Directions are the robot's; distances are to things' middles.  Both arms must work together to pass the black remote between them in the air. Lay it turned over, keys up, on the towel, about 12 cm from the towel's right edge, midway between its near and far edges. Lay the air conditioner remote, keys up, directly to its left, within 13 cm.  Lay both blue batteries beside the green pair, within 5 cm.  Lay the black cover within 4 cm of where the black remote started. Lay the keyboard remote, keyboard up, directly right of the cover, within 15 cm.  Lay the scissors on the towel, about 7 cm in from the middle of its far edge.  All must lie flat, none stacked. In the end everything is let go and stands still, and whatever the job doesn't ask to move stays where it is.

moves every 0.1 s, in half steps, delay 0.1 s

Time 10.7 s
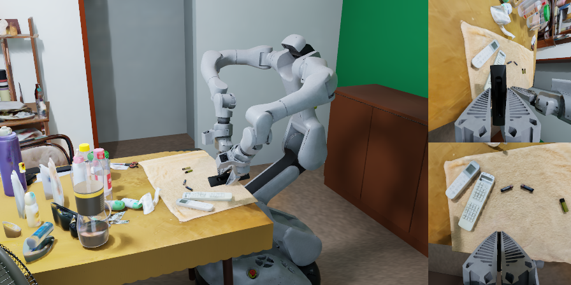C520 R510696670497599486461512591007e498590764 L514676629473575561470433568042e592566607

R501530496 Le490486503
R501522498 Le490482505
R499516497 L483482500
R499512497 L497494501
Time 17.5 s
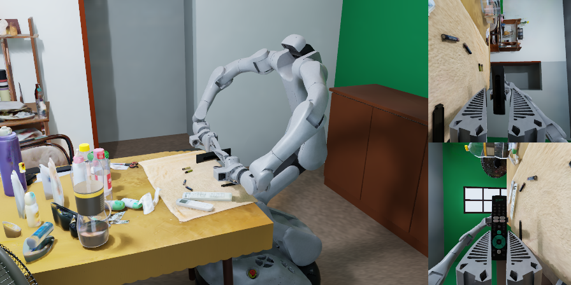C520 R505678698527516405494599515044e521613830 L503675680455512588498401512069e584594611

R435502572551504523500 L508510443450510492500
R428500569550504525500 L497506439447510493500
R426498562550502527500 L490506441447510493500
R427500558550502525500 L487508444447512493500
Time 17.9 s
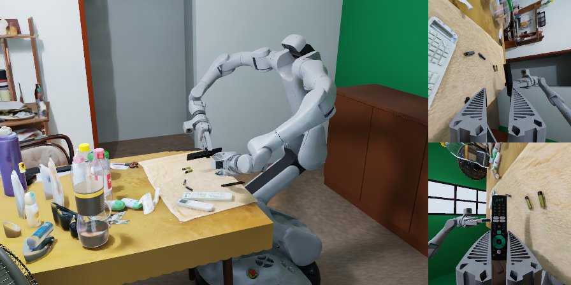C520 R492682713518554418480584551044e522600838 L504679669462546581494412547069e591581607

R428498557549502524500e490474498 L484508445447512493500
R428500557548502526500e482482491 L481510446447512493500
R439514561551502523500 L480508450449512494500
R437514556551502523500 L479508452449512494500
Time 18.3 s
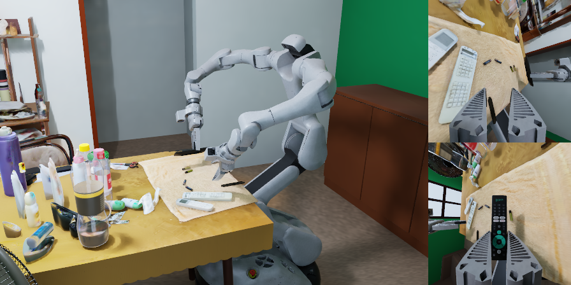C520 R477685727505583444470555578044e519595836 L501683657471575560494436577069e590571607

R429508548550502525500 L479508454448512491500
R434524546550502525500 L479510454448512491500e454478515
R440536542549500524500 L481516454448514491500e448482519
R463542525540500519500 L489524462452512491500
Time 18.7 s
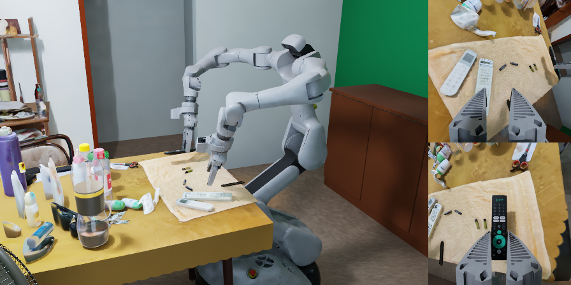C520 R464689738490596474465521591044e512593830 L496685647478591534497464593069e583566610

R477544511534502517500 L488522464454512492500
R489544502520500509500 L487520476463510495500
R501542496506498502500 L487520489471508498500
R504532501e494484493 L495518496482504498500
